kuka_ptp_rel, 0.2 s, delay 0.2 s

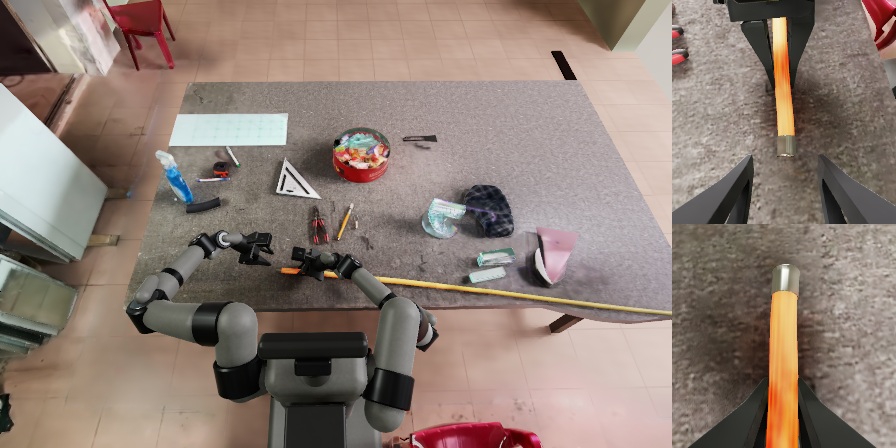R joints -10 24 -40 -104 -12 31 -53, 418 72 15, 5 71 -71, 100 -9 -2, 17. L joints -40 58 -53 -85 19 -13 -66, 431 173 94, -11 -68 -73, -99 16 -1, 41. Camera -172 -29 1256, 53 -2 -84, -2 -100 1

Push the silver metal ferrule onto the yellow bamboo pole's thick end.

R: PTP_REL {A1 -0.09, A2 0.09, A3 -0.23, A4 -0.10, A5 -0.13, A6 0.25, A7 -0.01}
R: GRIP(40.1)
L: PTP_REL {A1 0.02, A2 -0.11, A3 0.09, A4 0.13, A5 0.01, A6 -0.04, A7 -0.13}
L: GRIP(41.6)
